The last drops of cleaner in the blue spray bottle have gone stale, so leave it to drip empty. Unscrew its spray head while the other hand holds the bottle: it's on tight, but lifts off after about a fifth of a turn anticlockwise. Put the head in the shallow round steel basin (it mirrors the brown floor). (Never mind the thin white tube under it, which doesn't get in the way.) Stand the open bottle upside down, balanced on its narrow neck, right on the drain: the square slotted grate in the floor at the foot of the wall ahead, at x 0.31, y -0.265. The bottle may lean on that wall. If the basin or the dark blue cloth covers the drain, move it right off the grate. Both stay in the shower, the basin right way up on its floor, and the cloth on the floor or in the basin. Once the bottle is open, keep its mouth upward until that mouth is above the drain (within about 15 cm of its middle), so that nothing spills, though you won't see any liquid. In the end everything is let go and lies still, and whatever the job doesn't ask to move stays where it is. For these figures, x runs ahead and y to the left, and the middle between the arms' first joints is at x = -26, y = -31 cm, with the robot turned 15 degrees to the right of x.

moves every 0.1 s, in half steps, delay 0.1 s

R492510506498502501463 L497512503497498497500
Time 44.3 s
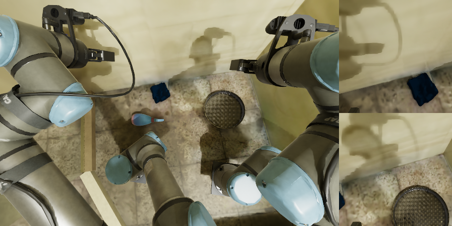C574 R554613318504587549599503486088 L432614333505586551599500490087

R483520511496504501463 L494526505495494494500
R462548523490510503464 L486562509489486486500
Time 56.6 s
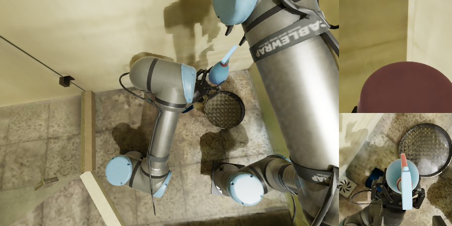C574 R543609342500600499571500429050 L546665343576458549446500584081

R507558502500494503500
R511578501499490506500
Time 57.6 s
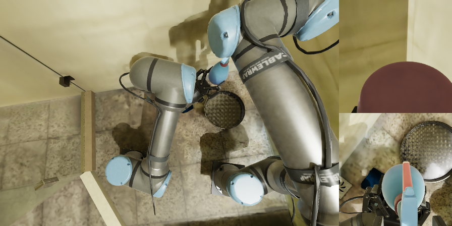C574 R545630342497600499575501434049 L546665343576458549446500584081

R500500500500500500460
R500500500500500500467
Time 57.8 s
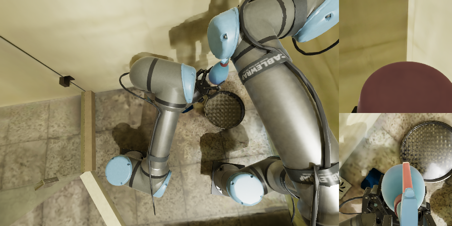C574 R545631342497600499575501434026 L546665343576458549446500584081

R500500500500500500482
R500500500500500500485
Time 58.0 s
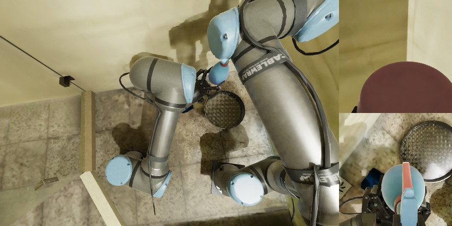C574 R545631342497600499575501434015 L546665343576458549446500584081

R500500500500500500485
R500500500500486500485
R500500500500472500490
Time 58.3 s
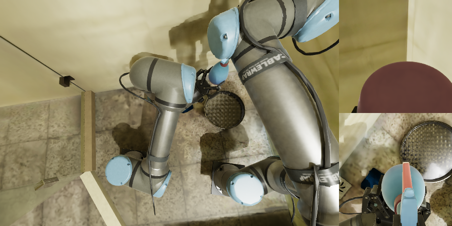C574 R545631342497600499575501434015 L546665343576458549446500584081

R500500500501444502490
R500500500501426502490
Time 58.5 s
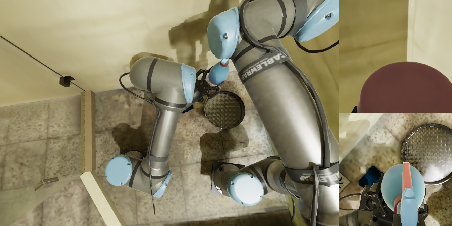C574 R545631342497600499582502443015 L546665343576458549446500584081

R500500500503412500490
R500500500503412500490
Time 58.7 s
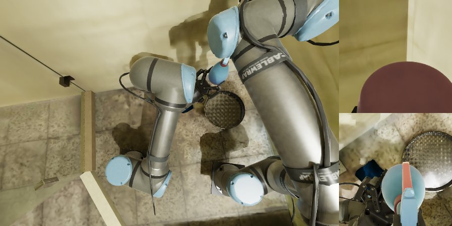C574 R545631342497600499594502465015 L546665343576458549446500584081

R501500502503412500490
R500500500501412502490
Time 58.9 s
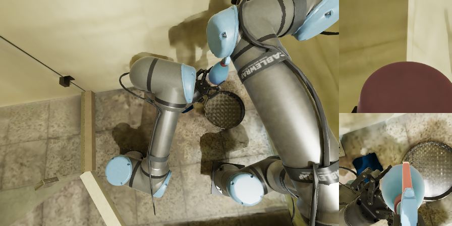C574 R545631342497600499600503493015 L546665344576458549446500584081

R500502500503412500490
R500502500503412500490
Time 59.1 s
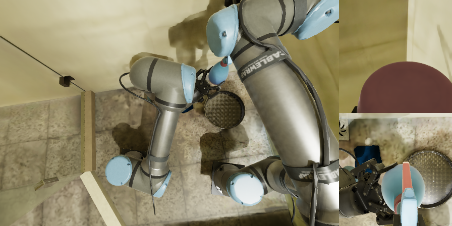C574 R545631342497600499598503521015 L546665344576458549446500584081

R500502500503416500490
R500500500501418502490
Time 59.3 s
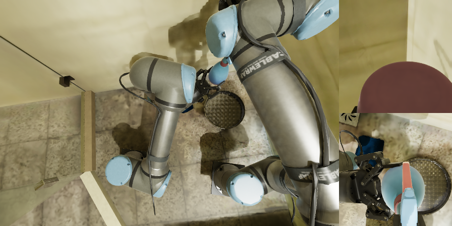C574 R545631342497600499588503548015 L546665344576458549446500584081

R500502500500438500490
R502504499500456500490
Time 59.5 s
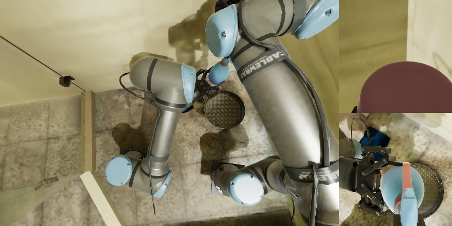C574 R545630342497600500573503568015 L546665344576459549446500584081

R502500499500482500490 L500502500
R502494499500492500490 L500508500
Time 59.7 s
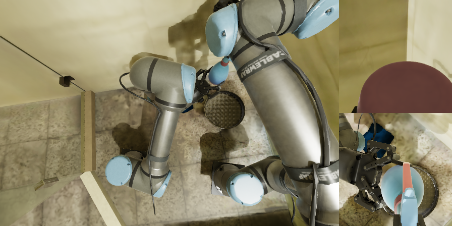C574 R545630342497600500565502576015 L546665344576459549446500584081

R502472499 L500530500
R501450502 L498550501
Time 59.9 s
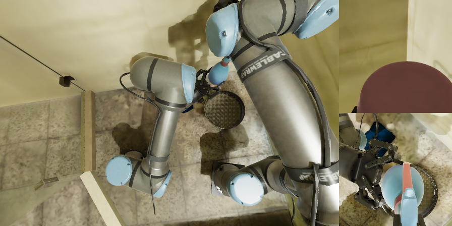C574 R545629342497600500564502577015 L546666343576458549446500584081

R501430502 L498572501
R504422502 L497582500
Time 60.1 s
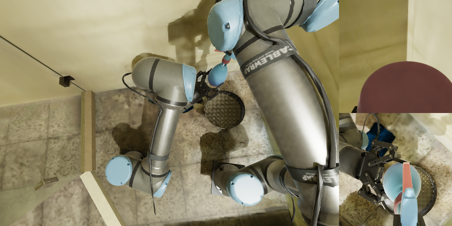C574 R545624342497600500564502577015 L546671343576458549446500584081

R504436502 L500568500
R503456500 L500546500
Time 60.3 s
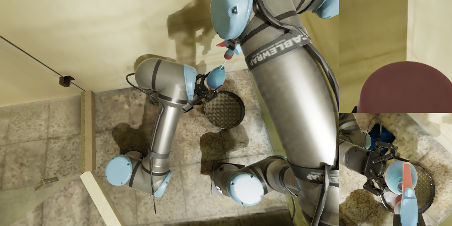C574 R545616342497600500563502577015 L546678343576458549445500584081

R500484500 L500520500
R501494502 L500510500
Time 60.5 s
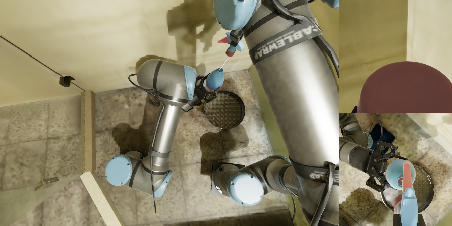C574 R545613342497600500563502577015 L546682343576458549445500584081

hold
hold
